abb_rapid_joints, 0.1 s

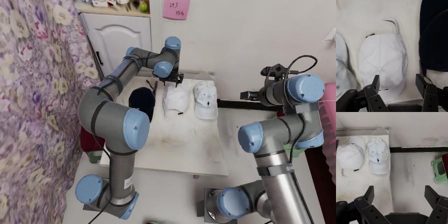R joints -72 -55 -111 -76 82 15, 381 -355 439, 49 1 -87, 1 -100 -1, 88. L joints -105 -117 -78 -75 90 168, 616 5 189, 0 1 -100, 6 100 1, 66. Camera -93 -24 1082, 50 3 -86, 9 -100 2
T_ROB_R: MoveAbsJ [-71.7,-54.6,-111.3,-75.5,82.1,14.8], vmax, fine, tool0;
T_ROB_R: g_MoveTo 87.6;
T_ROB_L: MoveAbsJ [-104.7,-117.1,-78.2,-75.2,90.1,168.0], vmax, fine, tool0;
T_ROB_L: g_MoveTo 66.1;

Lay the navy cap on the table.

T_ROB_L: MoveAbsJ [-98.8,-111.2,-85.9,-73.1,90.0,173.7], vmax, fine, tool0;
T_ROB_L: g_MoveTo 66.8;
